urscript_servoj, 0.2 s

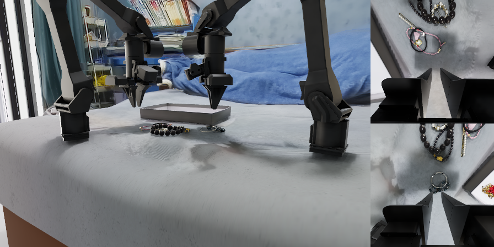R joints -5 100 73 -63 0 -49, 162 -43 80, 0 1 -100, 95 30 0, 17. L joints 20 79 51 -63 0 90, 188 210 78, 0 1 -100, -88 48 1, 16. Camera -605 -127 172, 96 21 -19, 22 -98 -1
servoj([-0.0859, 1.7419, 1.2826, -1.1026, -0.0053, -0.8541]) # right
rq_move(203) # right
servoj([0.3495, 1.3787, 0.8945, -1.0948, -0.0055, 1.5731]) # left
rq_move(207) # left

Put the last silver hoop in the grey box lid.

servoj([-0.0418, 1.7230, 1.2599, -1.1185, -0.0008, -0.8867]) # right
rq_move(201) # right
rq_move(203) # left
